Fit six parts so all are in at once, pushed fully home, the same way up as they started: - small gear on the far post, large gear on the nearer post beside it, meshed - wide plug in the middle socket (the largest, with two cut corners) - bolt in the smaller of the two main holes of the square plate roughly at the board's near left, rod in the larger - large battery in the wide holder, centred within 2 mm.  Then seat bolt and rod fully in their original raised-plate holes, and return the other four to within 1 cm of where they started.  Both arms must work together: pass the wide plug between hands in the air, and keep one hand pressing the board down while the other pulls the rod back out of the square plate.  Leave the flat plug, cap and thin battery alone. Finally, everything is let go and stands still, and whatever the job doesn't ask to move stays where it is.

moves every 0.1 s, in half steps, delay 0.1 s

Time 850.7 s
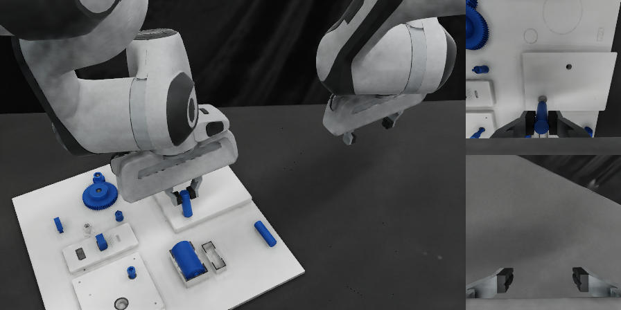C544 R563651421500600501588500548076e566523334 L482661390510598482587500549016e461524322

L499506506
L497506507
L497504507
L497504509502500502500
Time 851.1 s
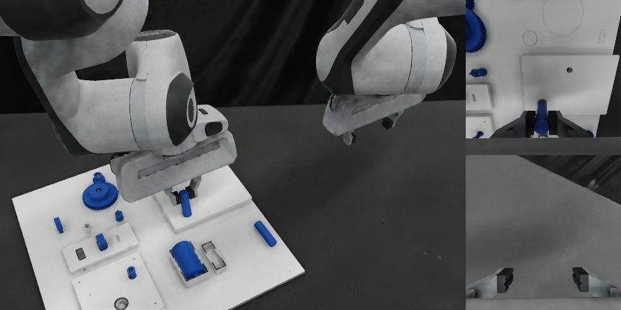C544 R563651421500600501588500548076e566523334 L481662391510598482587500549016e461525323

L500504502512500508500
L502504498521500513500
L505504493525500514500
L503502493523500512500
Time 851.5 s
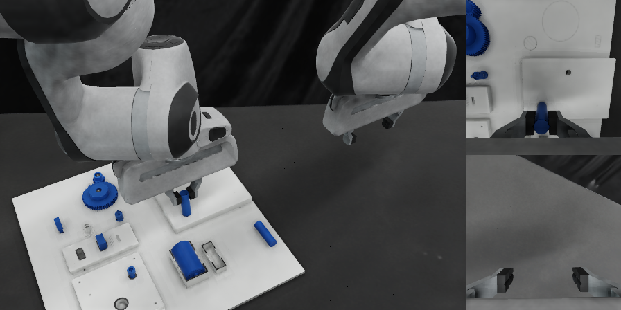C544 R563651421500600501588500548076e566523334 L482663391504600493587499549016e463524322

L501504496514500510500
L502504498507500505500
hold
hold
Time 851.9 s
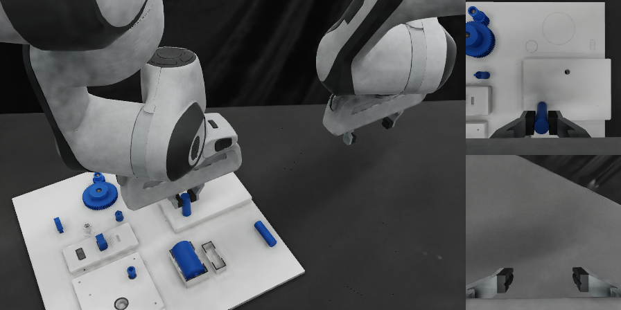C544 R563651421500600501588500548076e566523334 L482663390501600500587500549016e465524320

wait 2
L500508500
L500512500
L500512500
L502506500
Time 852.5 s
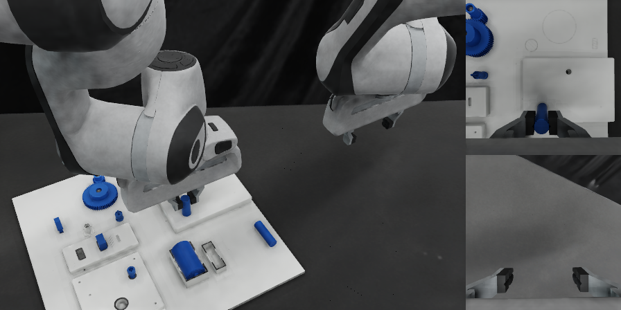C544 R563651421500600501588500548076e566523334 L482665390500600500587500549016e465524321

L502502500
L500502500
L500502500500500500514
L500502500500500500509
L500502500500500500506
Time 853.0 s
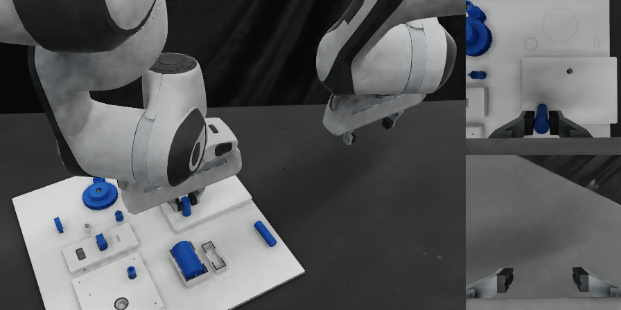C544 R563651421500600501588500548076e566523334 L482665390500600500587500549023e466525322

hold
hold
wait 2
L500486502
L500472502
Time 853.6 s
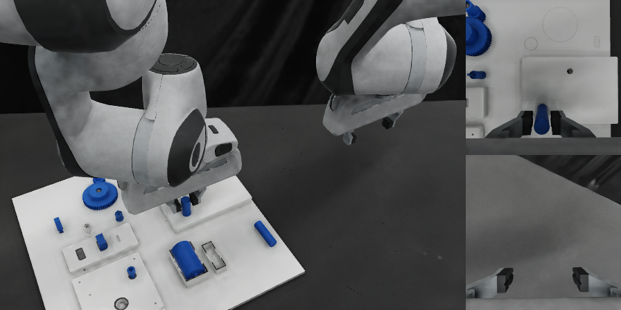C544 R563651421500600501588500548076e566523334 L482665390500600500587500549022e465524321

L502458479500500500521
L502458455498500500521
L505480416500500502511
L506498399
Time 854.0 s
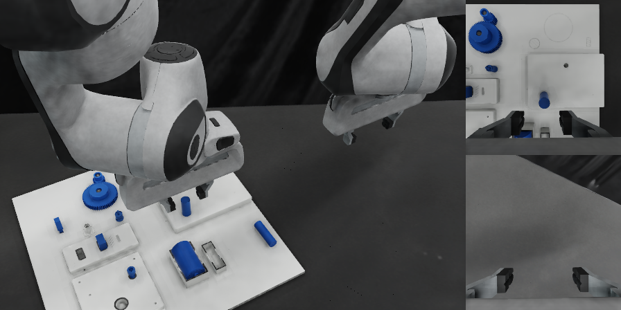C544 R563651421500600501588500548076e566523334 L483658383501600499587500549045e464519313

L506512401
L504514420
L500518455
L501524473
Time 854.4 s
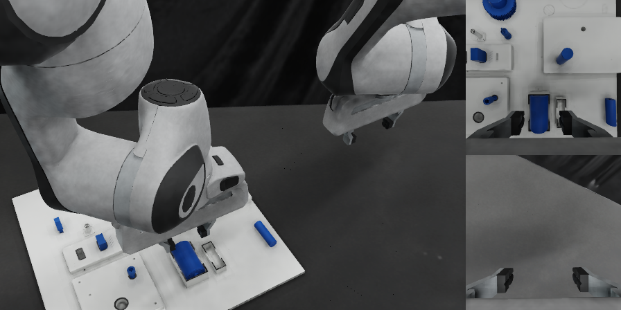C544 R563651421500600501588500548076e566523334 L484661366500600500587500548045e464517308

L501516492
L502506498
hold
hold
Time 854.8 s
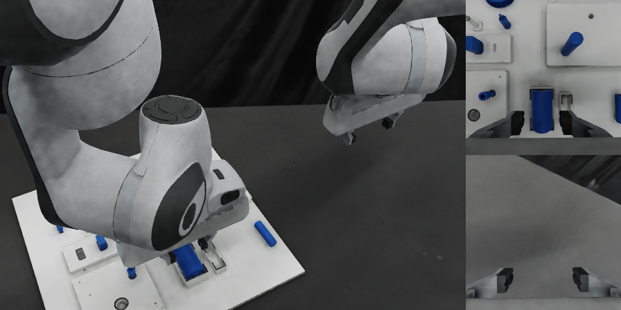C544 R563651421500600501588500548076e566523334 L485663365500600500587500549045e465518310

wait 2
L498504500
L498512502
L498518502
L501520504
L502518502
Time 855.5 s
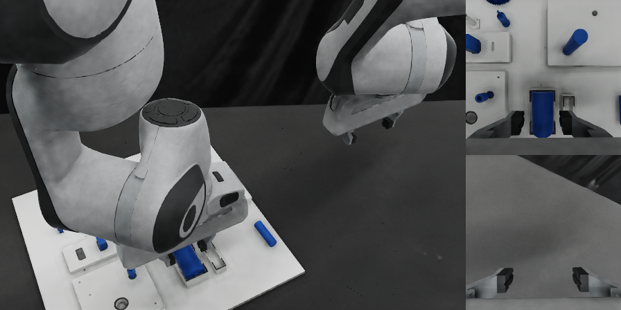C544 R563651421500600501588500548076e566523334 L484666365500600500587500549045e465519311

L500516502
L500516502
L500514502
L500508502500500500495
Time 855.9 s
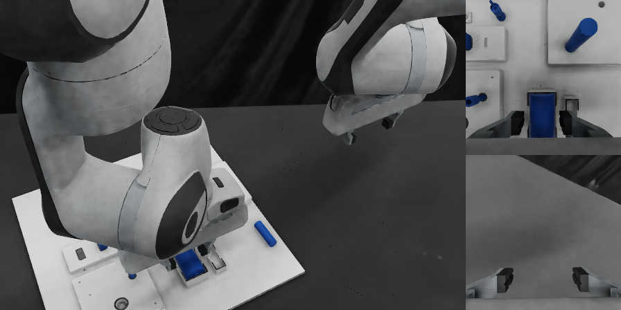C544 R563651421500600501588500548076e566523334 L484669365500600500587500549045e467520314

L500502500500500500495
L500500502500500500490
L500500500500500500490
L500500500500500500490
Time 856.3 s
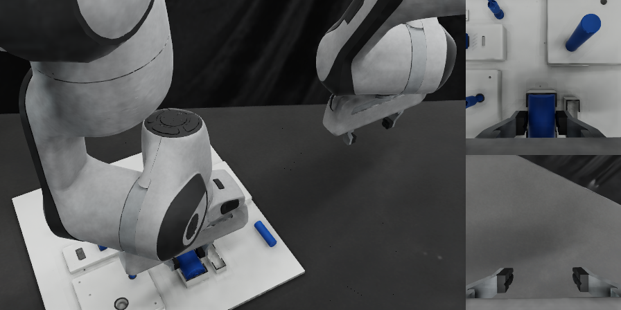C544 R563651421500600501588500548076e566523334 L484669365500600500587500549034e467521315

L500500500500500500490
L500500500500500500495
L500500500500500500495
L500500500500500500495
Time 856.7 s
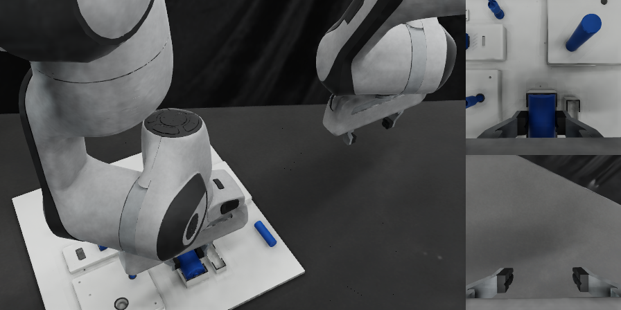C544 R563651421500600501588500548076e566523334 L484669365500600500587500549032e467521315

L500500500500500500505
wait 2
L500496498
L499490496
L499482496
L497478496
L498476498
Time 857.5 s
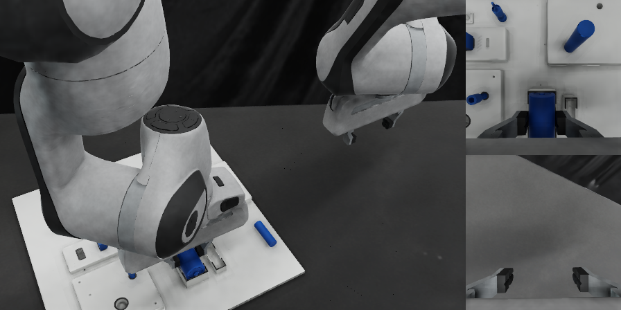C544 R563651421500600501588500548076e566523334 L484667365500600500587500549033e466519313

L498476498
L511474502
L522472508
L553486523
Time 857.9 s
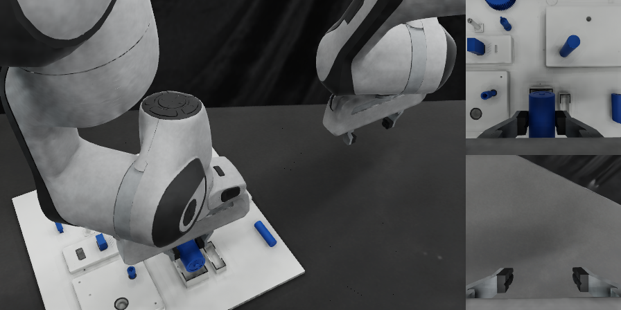C544 R563651421500600501588500548076e566523334 L486661366500600500587500549033e465517309

L574500535
L580518538498498500500
L573524533
L543526523
